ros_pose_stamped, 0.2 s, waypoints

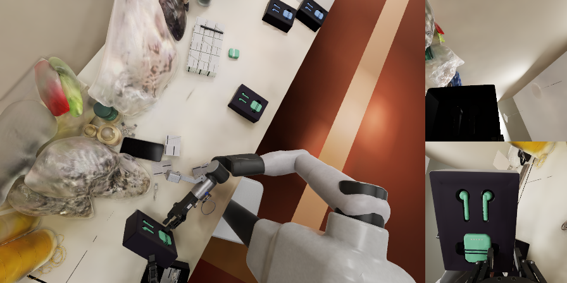R 367 32 134, 42 91 -7, 28 -20 -94, 30. L 385 92 231, 32 -90 30, -27 22 94, 2. Camera 409 -186 782, -15 -18 -97, -93 -31 20
right_pose: {position: {x: 0.3668, y: 0.0321, z: 0.1339}, orientation: {x: -0.732, y: 0.032, z: -0.259, w: 0.630}}
right_gripper: {position: 0.0303}
left_pose: {position: {x: 0.3850, y: 0.0920, z: 0.2311}, orientation: {x: 0.590, y: 0.047, z: 0.209, w: 0.778}}
left_gripper: {position: 0.0025}

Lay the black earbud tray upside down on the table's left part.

right_pose: {position: {x: 0.3574, y: -0.0027, z: 0.1239}, orientation: {x: -0.772, y: 0.002, z: -0.255, w: 0.583}}
right_gripper: {position: 0.0300}
left_pose: {position: {x: 0.3869, y: 0.0926, z: 0.2331}, orientation: {x: 0.590, y: 0.045, z: 0.214, w: 0.777}}
left_gripper: {position: 0.0000}
